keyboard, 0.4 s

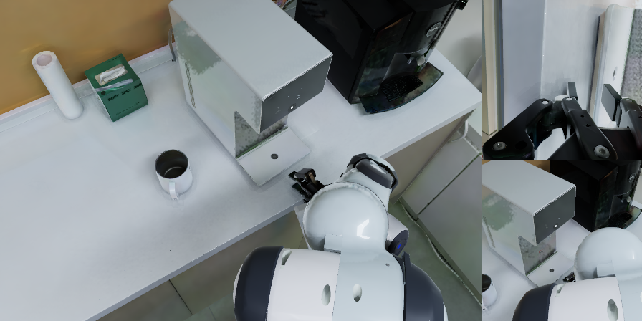R 141 995 473, -49 56 67, -32 -83 46, 29. Camera 1019, 0 88 47, 100 0 0

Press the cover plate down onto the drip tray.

-
